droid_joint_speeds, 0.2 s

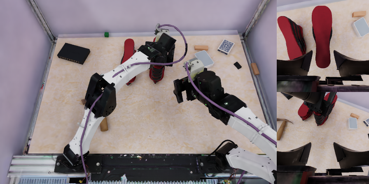R joints 33 56 44 -18 7 4, 279 -149 196, 77 37 -52, 43 -90 0, 87. L joints -43 135 126 -41 -25 -25, 469 -51 138, 71 -10 -70, -14 -99 0, 82. Camera -165 15 956, 49 3 -87, 1 -100 -3

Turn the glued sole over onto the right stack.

[0.00, 0.00, 0.00, 0.00, 0.00, 0.00, 0.00, -0.01, -0.02, 0.18, -0.18, -0.02, 0.00, 0.06]
